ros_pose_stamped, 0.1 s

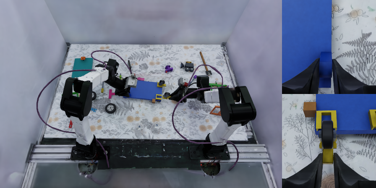R 302 -130 55, 16 95 -26, 99 -16 1, 13. L 321 114 54, -9 -71 -70, -99 14 -1, 14. Camera -194 36 937, 50 1 -86, 0 -100 -1
right_pose: {position: {x: 0.3015, y: -0.1304, z: 0.0549}, orientation: {x: -0.605, y: -0.516, z: -0.465, w: 0.390}}
right_gripper: {position: 0.0133}
left_pose: {position: {x: 0.3212, y: 0.1145, z: 0.0543}, orientation: {x: 0.604, y: -0.697, z: 0.257, w: 0.287}}
left_gripper: {position: 0.0144}

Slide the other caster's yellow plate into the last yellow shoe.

right_pose: {position: {x: 0.3008, y: -0.1290, z: 0.0544}, orientation: {x: -0.601, y: -0.519, z: -0.465, w: 0.390}}
right_gripper: {position: 0.0000}
left_pose: {position: {x: 0.3191, y: 0.1123, z: 0.0544}, orientation: {x: 0.601, y: -0.702, z: 0.252, w: 0.287}}
left_gripper: {position: 0.0000}
